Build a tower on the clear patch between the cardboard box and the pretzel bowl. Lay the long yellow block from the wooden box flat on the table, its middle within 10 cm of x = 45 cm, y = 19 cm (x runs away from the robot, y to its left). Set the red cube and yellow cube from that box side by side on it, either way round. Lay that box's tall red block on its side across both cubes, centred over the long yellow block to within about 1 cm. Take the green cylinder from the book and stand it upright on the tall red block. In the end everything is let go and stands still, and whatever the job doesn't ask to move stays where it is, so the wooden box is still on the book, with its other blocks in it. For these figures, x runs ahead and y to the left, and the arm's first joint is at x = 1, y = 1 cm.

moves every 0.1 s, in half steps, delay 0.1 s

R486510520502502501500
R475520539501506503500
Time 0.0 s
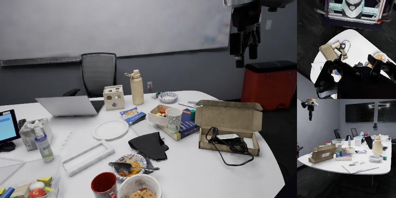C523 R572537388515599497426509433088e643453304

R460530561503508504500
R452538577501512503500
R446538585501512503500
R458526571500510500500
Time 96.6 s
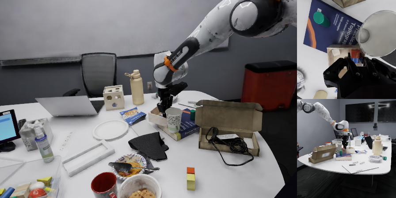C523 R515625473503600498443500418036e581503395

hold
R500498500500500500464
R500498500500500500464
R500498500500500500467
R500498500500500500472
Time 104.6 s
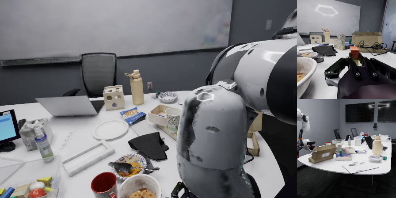C523 R528631373518494598598500482029e544521320

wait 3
R497502501
R497506501
R497510501
R497514501
R500514500
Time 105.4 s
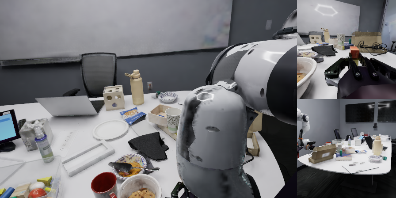C523 R528631373518494598598500482029e544521320

R500514500
R500512500
R499510502
R499510502
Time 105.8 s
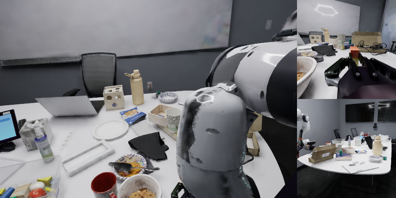C523 R528631373518493598598500482029e544522320

R500510500
R500508500
R500508500
R502508501
R500508500
R500508500
R500508500
R500508500
R500506500497500501522
R500504500497500501522
R500502500497500501522
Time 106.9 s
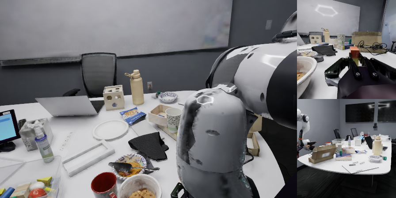C523 R528632373518493598598500482033e544522319

R501496503498500499513
R504470500
R505446498
R506424501496506503500
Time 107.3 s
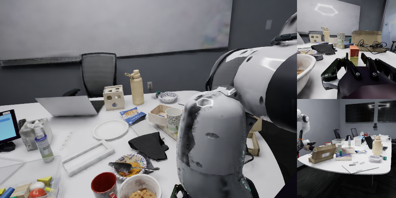C523 R528633373518494598598499482050e544522319

R508406502492512503500
R508390520485524504500
R512384539480536506500
R522386561473544509500
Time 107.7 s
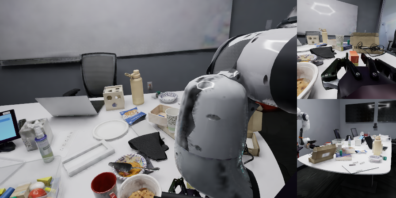C523 R528625373525496597597500475050e545515321

R530394576470548512500
R538404587469550514500
R543410587469548514500
R545420581471546515500
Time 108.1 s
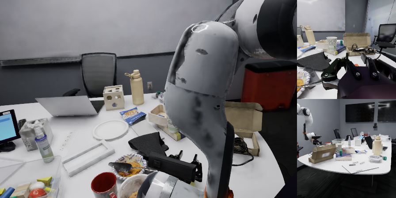C523 R529613385548509587588501452050e548501333

R545426577474544517500
R537440553481532513500
R537442553482530514500
R536442555484532515500
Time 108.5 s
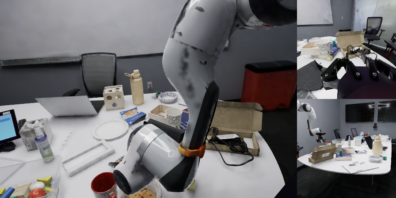C523 R532606397565523573575500433050e554491345

R532450544488526512500
R531444555486532515493
R530442563485536517493
R526448552487530514495
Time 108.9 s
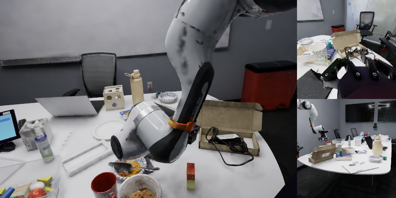C523 R536601405574531560563500423046e558486351

R524444560488532516500
R528444562489534519500
R523452549490528515500
R526448557490532517500
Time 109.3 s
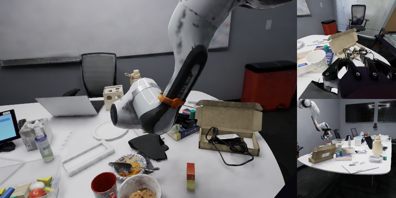C523 R538595414580540545549500413043e562483357

R528446562491536520500
R525454550492530516500
R525450559493532519500
R525450563492536521500
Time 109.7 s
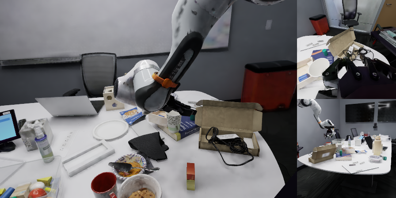C523 R540591423582549530534500406043e566481363

R523456549494530517500
R525454559494532517500
R527454564495536520500
R524460551495530515500
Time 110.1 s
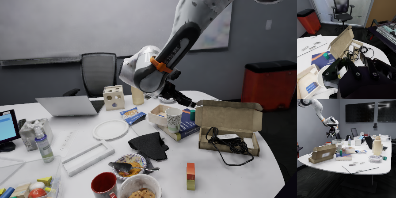C523 R542587433580557516519500402043e570481368

R524462560497534516500
R526466566497538516500
R522472552497532512500
R524476560496536513500
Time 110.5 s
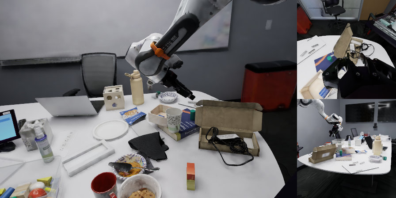C523 R544583443575566503503501400043e573482373

R524480567498538514500
R521482554497532512500
R521484563498536513500
R520486569499540515500
